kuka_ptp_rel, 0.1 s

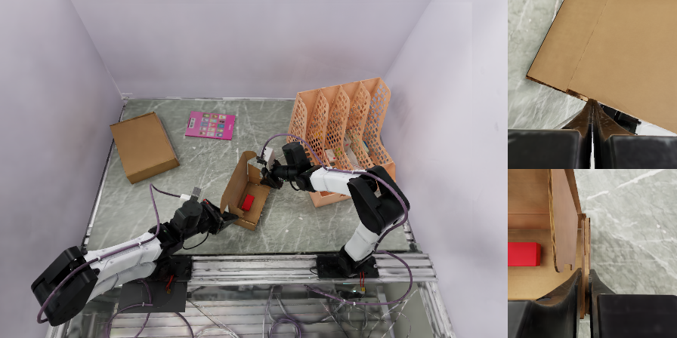R joints 31 99 47 9 -30 -24, 308 -35 46, 29 75 -59, 93 -36 0, 8. L joints -46 49 5 17 3 -87, 155 70 78, 57 -69 -45, 28 -35 89, 0. Camera -183 45 949, 51 -5 -86, -2 -100 4

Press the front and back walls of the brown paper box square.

R: PTP_REL {A1 -0.04, A2 -0.18, A3 0.23, A4 -0.01, A5 -0.08, A6 -0.01}
R: GRIP(21.0)
L: PTP_REL {A1 0.04, A2 0.05, A3 0.07, A4 -0.07, A5 0.02, A6 0.02}
